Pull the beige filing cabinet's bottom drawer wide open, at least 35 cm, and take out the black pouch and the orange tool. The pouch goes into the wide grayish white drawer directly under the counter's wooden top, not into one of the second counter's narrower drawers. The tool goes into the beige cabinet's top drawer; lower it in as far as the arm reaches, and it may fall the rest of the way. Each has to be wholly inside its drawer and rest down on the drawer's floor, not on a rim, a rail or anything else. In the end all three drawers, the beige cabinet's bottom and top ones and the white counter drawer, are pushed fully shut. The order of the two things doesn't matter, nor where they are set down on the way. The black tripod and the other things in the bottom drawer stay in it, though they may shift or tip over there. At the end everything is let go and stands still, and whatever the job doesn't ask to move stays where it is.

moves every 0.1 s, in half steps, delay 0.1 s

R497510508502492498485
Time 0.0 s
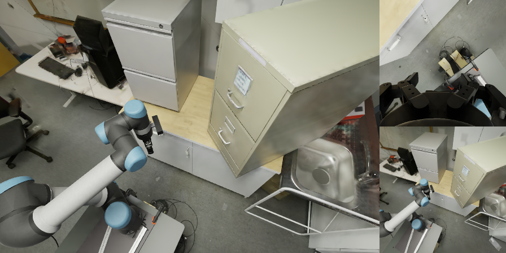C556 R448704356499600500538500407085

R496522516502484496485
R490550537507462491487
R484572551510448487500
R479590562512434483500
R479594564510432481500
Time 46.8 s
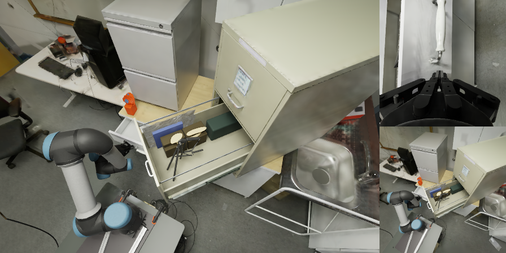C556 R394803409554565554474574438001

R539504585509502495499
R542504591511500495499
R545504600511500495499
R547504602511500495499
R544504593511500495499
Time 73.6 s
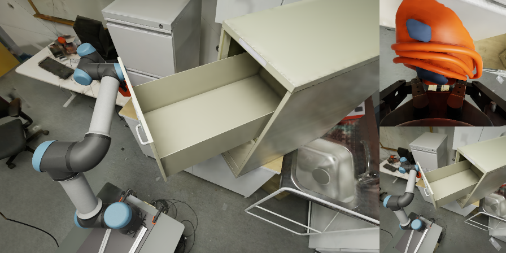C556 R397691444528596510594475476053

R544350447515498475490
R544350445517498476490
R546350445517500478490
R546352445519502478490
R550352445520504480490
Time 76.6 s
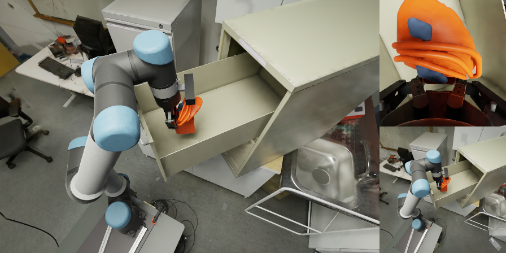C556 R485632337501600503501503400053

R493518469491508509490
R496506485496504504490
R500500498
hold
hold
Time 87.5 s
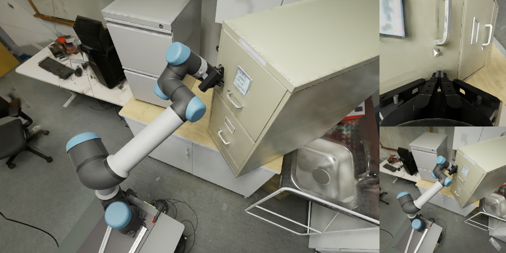C556 R535644405563572530435570470001

R504504500
R504504498
R504504498
R504504500
R504504500
R504504500
R504504498
R504504498
R504504498
R504504498
R485498490
R468494482
R454490477
R452490477
R468492484
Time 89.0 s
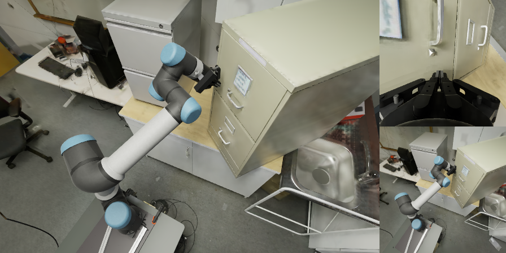C556 R529643402563572530435570470001

R483496492
hold
hold
hold
R486492496500500500540
R477486491500500500540
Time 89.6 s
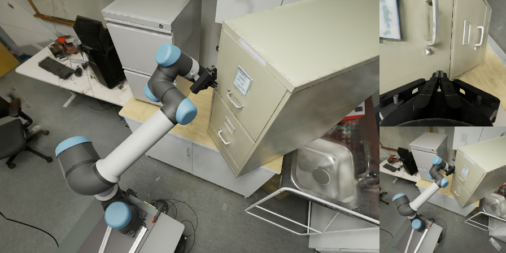C556 R526642401563572530435570470010

R464476484500500500540
R458472481500500500540
R454468479500500500540
R454466479500500500540
R454464477500500500532
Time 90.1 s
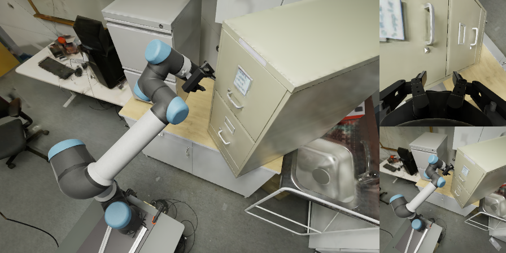C556 R517636396563572529435569469072

R452464479500500500519
R458468481500500500507
R466472484
R481482490
R490490497
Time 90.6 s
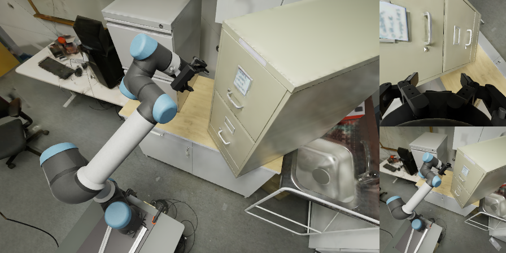C556 R510631393562572529434569469085

R498496500
R498496500
hold
hold
hold
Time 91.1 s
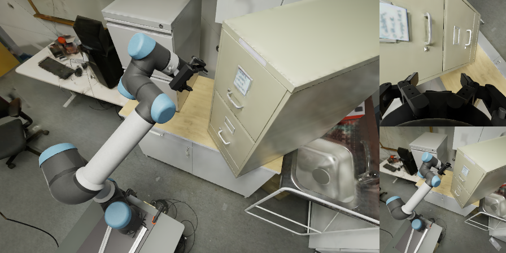C556 R510630393563572529434569469085

hold
hold
hold
hold
hold
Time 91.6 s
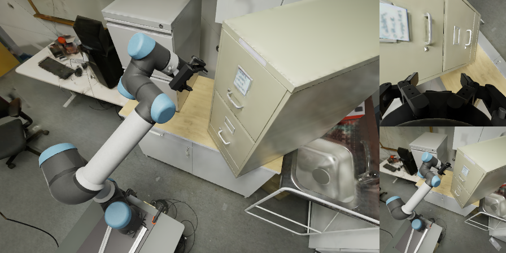C556 R509630393563572529435569469085

hold
hold
hold
hold
hold
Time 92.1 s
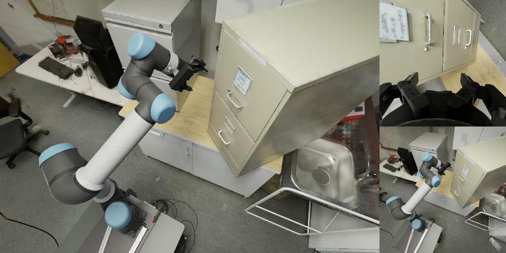C556 R509630393563572529435569469085

done
